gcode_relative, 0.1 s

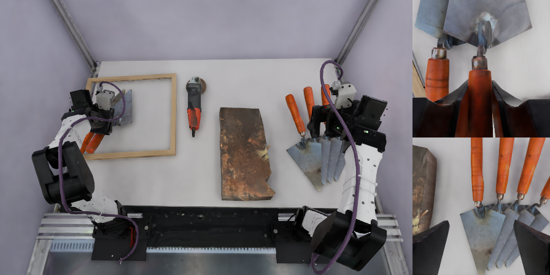R 309 -365 212, 77 16 -62, 20 -98 -1, 88. L 362 411 77, 53 2 -85, -16 -98 -12, 27. Camera -142 -19 964, 46 4 -88, 2 -100 -3

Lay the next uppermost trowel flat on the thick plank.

T1 G91 G1 X0.0 Y0.0 Z0.0 A0.0 B0.0 C0.0 S87.4
T2 G91 G1 X-1.6 Y-9.2 Z11.8 A-0.1 B-1.3 C-0.2 S0.0
